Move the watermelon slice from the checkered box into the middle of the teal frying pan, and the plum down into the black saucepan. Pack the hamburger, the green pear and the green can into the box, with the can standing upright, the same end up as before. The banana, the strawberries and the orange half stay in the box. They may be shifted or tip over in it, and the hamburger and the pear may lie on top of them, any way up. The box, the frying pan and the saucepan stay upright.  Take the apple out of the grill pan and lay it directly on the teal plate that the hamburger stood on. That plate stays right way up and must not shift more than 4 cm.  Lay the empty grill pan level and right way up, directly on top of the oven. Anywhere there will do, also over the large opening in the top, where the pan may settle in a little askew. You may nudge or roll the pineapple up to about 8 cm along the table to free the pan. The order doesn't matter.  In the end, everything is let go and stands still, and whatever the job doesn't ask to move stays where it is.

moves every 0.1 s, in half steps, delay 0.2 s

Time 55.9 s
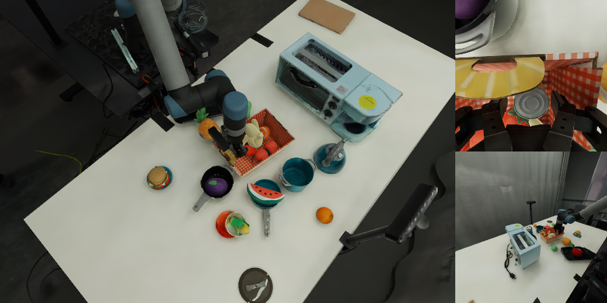C563 R506750375500600499441500581053

hold
R502486500
R502474500
R502462500
R502452498
R503448497
R503444497
R503444497
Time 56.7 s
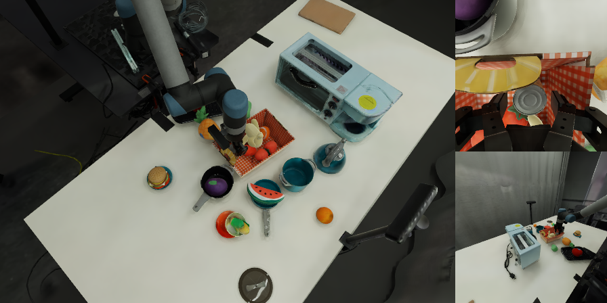C563 R506746375500600500441500581053

R503444497
R503452497
R503452497500500500532
R503452497500500500532
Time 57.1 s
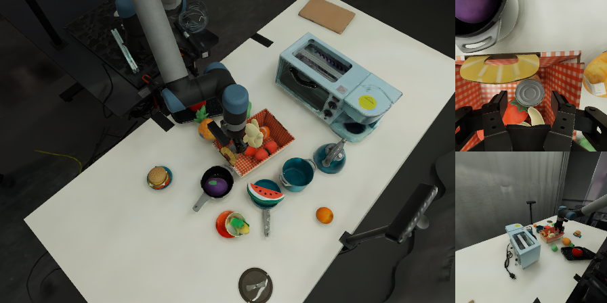C563 R506740375499600500441500581053

R503448497500500500532
R503446497498500500532
R503452497498500500521
R503462497498500500506
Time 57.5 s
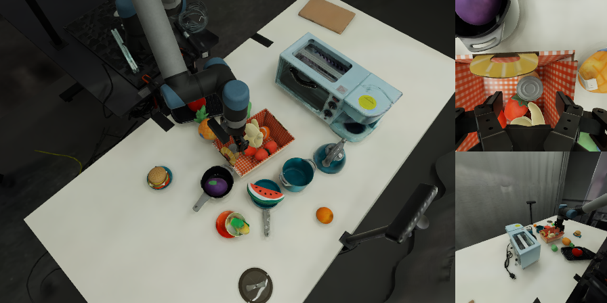C563 R506736375499600500441499581079

R502474498
R502482498
R504488499
R505490497
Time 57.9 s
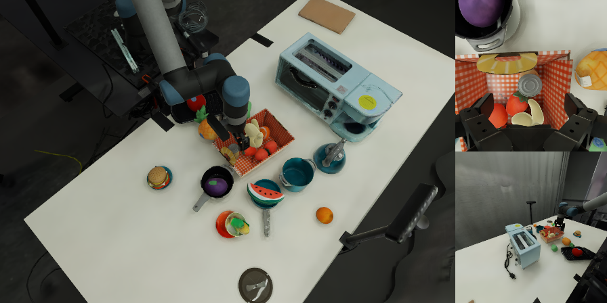C563 R506732375499600500441500581085

R505492497
R505492497
R502494498
R502496500
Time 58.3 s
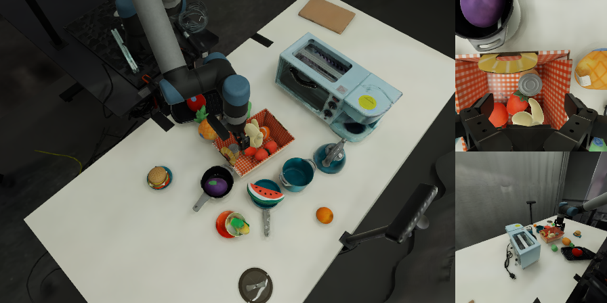C563 R506731375499600500441500581085

hold
hold
hold
hold
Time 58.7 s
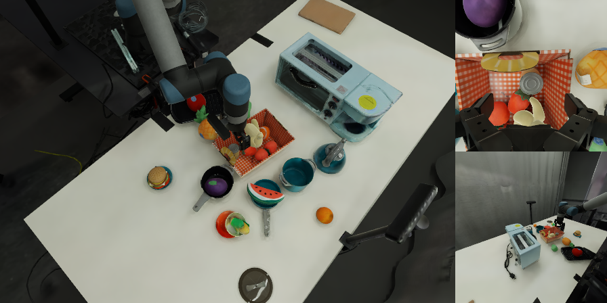C563 R506731375500600499441500581085

hold
R469510481500508500500
R395528438500528500500
R289550388500554500500
R304548397502552500500
R221568381502570498500
R279556414502554498500
R222568414502568498500
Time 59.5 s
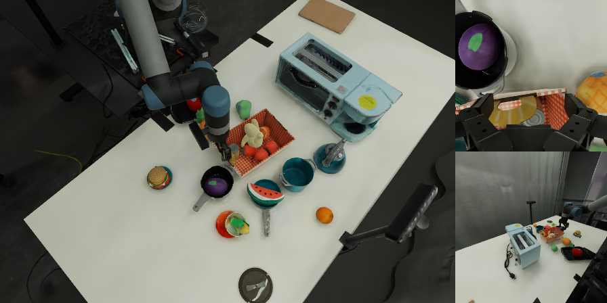C563 R486735363500600499458501591085

R285554442502552498500
R259558449502558500500
R290552466502550500500
R341542479502538500500
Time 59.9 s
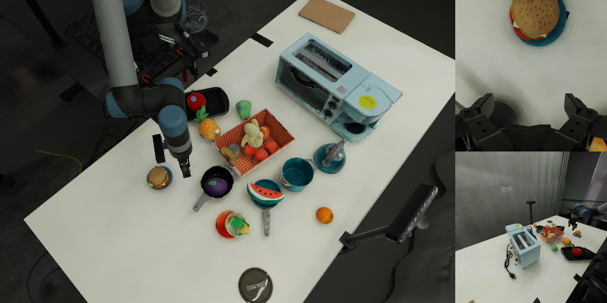C563 R456741353500600499482501598085

R395530491502524500500
R441522497502514498500
R471516502502506498500
R485512503
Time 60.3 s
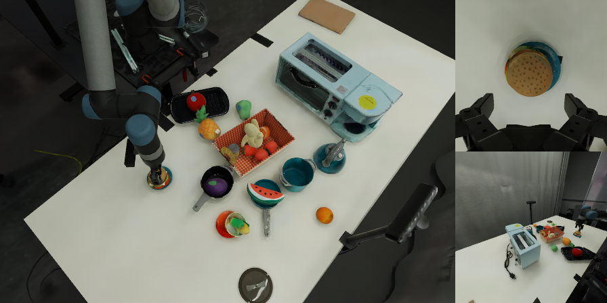C563 R438744350500600499497501600085

R493512503
R497510503
R500508502
R502504502
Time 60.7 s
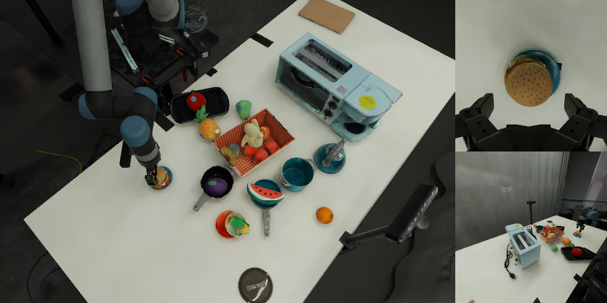C563 R436745350500600500498500600085

hold
hold
hold
hold
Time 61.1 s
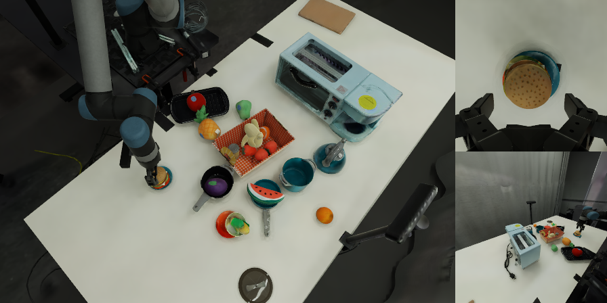C563 R436746350500600501498499600085

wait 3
R490506498498502502500
R482514498
R480514498
R482526498
R488534499
R492542500
R494548501
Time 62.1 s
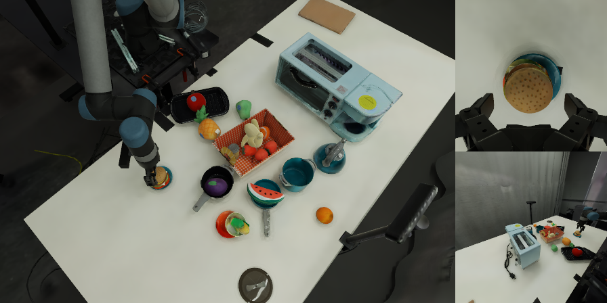C563 R435748350500600499498501600085

R494550501
R494546501
R496540501
R496532501
